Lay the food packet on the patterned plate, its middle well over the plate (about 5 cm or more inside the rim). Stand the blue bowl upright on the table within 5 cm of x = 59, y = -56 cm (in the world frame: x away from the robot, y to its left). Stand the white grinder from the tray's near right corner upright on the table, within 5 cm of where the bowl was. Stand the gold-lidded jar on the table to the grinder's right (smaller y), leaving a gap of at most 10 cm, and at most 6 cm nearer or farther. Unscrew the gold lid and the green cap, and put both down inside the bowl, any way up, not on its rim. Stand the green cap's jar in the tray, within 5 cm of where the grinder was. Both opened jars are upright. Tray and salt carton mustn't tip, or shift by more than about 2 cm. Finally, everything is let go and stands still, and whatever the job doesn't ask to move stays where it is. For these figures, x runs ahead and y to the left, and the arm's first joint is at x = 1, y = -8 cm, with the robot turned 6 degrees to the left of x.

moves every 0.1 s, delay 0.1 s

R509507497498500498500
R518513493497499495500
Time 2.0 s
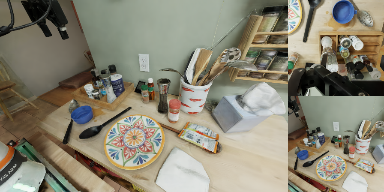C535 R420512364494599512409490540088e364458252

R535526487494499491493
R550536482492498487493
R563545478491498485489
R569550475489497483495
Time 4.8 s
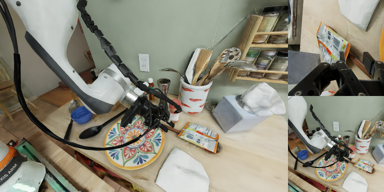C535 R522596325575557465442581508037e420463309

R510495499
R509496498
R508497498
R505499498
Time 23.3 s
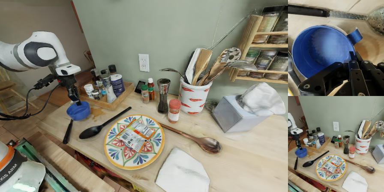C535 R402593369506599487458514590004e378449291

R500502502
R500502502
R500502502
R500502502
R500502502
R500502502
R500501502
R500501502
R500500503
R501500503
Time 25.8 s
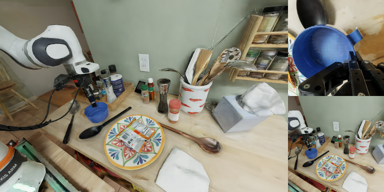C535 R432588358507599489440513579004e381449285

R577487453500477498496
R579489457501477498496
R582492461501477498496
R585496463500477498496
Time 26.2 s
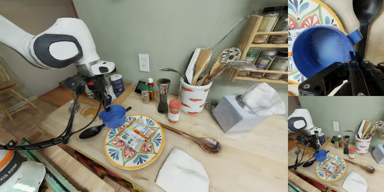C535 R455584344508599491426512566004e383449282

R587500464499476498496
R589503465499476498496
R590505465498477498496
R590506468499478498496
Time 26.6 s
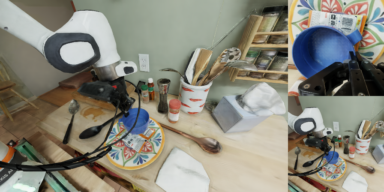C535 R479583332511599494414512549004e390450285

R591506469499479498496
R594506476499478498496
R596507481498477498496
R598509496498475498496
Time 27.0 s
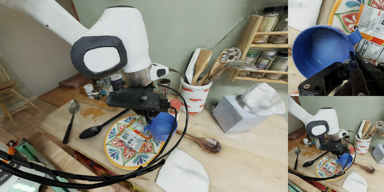C535 R503583323512599497406512532004e403453296

R598512507498474499496
R591515526498475500496
R584517539498477501496
R571521542499480502496
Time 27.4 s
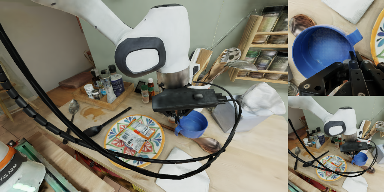C535 R529584324515599499402515510004e418462308

R561523540500482502496
R544530527500488502496
R531535516501492501496
R519534507501496501496
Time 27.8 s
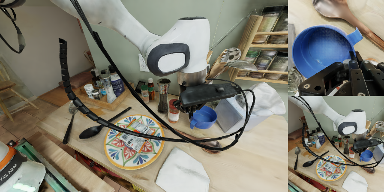C535 R544592335514599499401514494004e431473316

R512530504502497501496
R510522503503498499496
R510517503503498498496
R510509503503498498496
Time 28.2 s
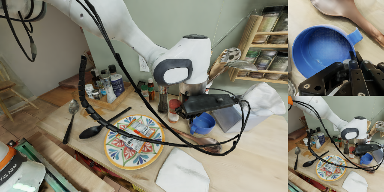C535 R546602336512599498401512492004e436480319

R507505502503498499496
R506505502503498499496
R505506502503499499496
R505506502
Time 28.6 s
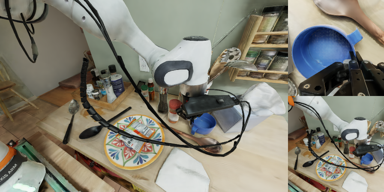C535 R547602336513599499401513492004e437480319

R505505502
R504505501
R503505500
R501504500
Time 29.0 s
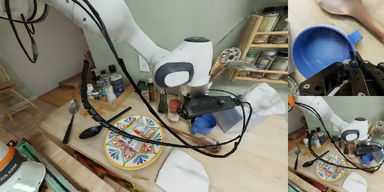C535 R548603337514599501401514492004e437481318

R500504500
R500504500
R500504500
R500504500500500500518
R499504500500500500518
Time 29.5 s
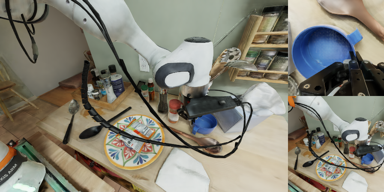C535 R548603337514599501401514492005e438481318

R500504500500500500517
R501499500500500499508
R502494501
R502491501
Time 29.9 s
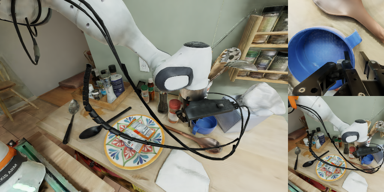C535 R548606336513599501401513492022e438482318

R501492501
R499494500
R497495499
R496497499
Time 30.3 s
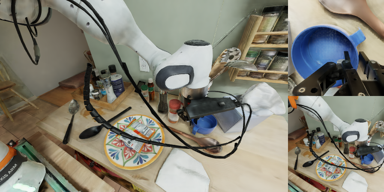C535 R549604337514599501401514491022e438482318

R496497499
R494486498
R492475498
R485463496
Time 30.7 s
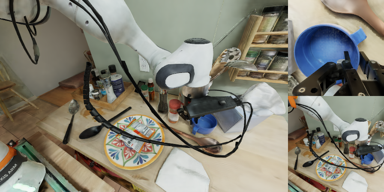C535 R550602337515599502402515492022e438481318

R477455493499501503500
R460450487498505504507
R445447482498508504507
R428447484498513505514
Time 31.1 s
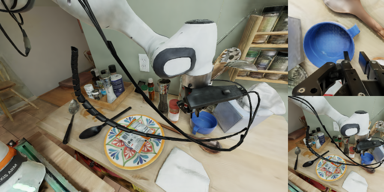C535 R547590336515599503401516494027e432474315

R416447488498515506508
R408452503499516506514
R404458515499516505507
R404467529499516505512
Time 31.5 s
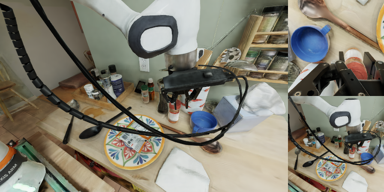C535 R529574335512599502401512507042e416460308

R406474536499515504506
R411480542499515504511
R416484544499515504506
R419486545498514503511
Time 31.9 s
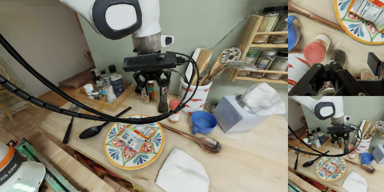C535 R504566348508600502402508521055e401453299

R422486545498514503506
R424485545497514502511
R426484544497514502505
R427481542497515502511
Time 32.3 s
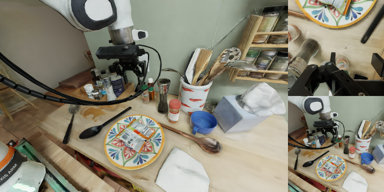C535 R481561365504600502405503532067e392450293

R428480541497515502507
R430478537497516502514
R432476536498517502510
R440477530498516502511
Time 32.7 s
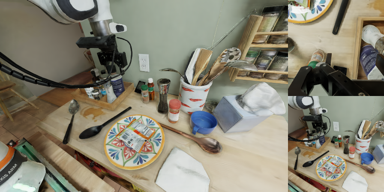C535 R459555380502600501410501544080e387449290

R447478526498514502505
R462489518498511502505
R474499513498508502500
R487504506498506502500
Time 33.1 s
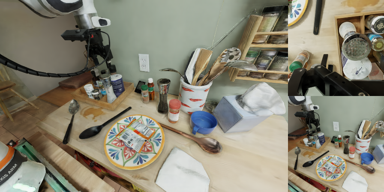C535 R444550388502600502415501553088e383449288

R493505502498505502500
R497505500497504502500
R497505500497504502500
R497505500497503502500
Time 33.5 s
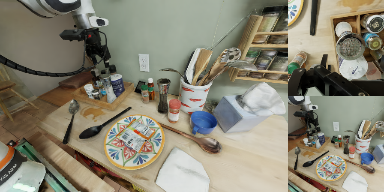C535 R442550389501600502416500555089e383449288

R497505500497503502500
R498504501498502501500
R499502502
R501500502
